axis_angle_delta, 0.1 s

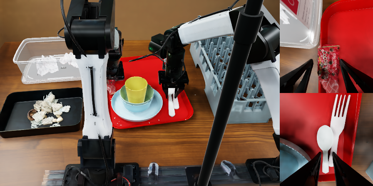R 322 20 24, -1 -1 -100, -5 -100 1, 30. L 431 264 24, 44 20 -87, 15 -98 -14, 67. Camera -335 164 626, 75 -3 -67, -4 -100 0

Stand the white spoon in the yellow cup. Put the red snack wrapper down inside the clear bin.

right position: -0.4 -0.2 -0.5; rotation: -0.71 0.71 0.00 1.2; gripper: 2.9
left position: -0.2 -0.3 -0.5; rotation: -0.73 0.59 -0.34 1.4; gripper: 6.3
